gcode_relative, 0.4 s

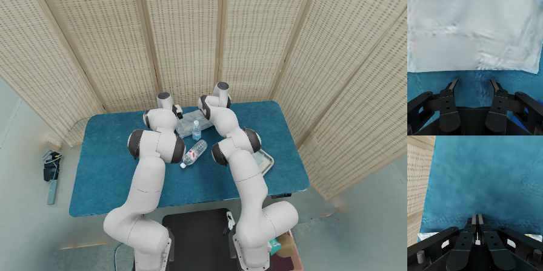R 806 -118 26, 17 11 -98, -90 -38 -20, 1. L 685 175 22, 1 -2 -100, -92 -38 0, 45. Camera -158 12 1217, 55 -4 -84, -5 -100 1

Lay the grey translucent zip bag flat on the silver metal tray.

T1 G91 G1 X0.3 Y-0.2 Z-5.8 A0.0 B0.0 C0.0 S0.0
T2 G91 G1 X0.2 Y-0.5 Z-5.5 A0.0 B0.0 C0.0 S44.9
